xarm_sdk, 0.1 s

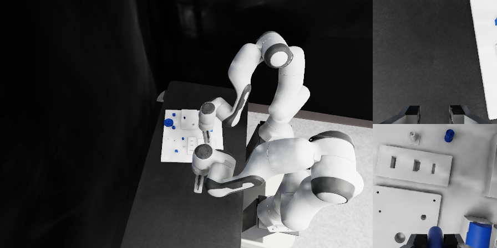R 412 -124 83, -1 -2 -100, 30 -95 2, 15. L 401 178 200, 0 0 -100, 0 -100 0, 27. Camera 400 562 1298, 10 -52 -85, -98 -18 0
right.set_servo_cartesian([412.2, -123.6, 83.1, 179.0, 0.7, 17.6])
right.set_gripper_position(164)
left.set_servo_cartesian([400.7, 177.5, 200.2, 179.9, 0.2, 0.0])
left.set_gripper_position(292)

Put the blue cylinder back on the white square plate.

right.set_servo_cartesian([461.6, -180.9, 84.6, 180.0, 4.6, 9.7])
right.set_gripper_position(0)
left.set_servo_cartesian([400.8, 177.5, 199.9, 179.9, 0.2, 0.0])
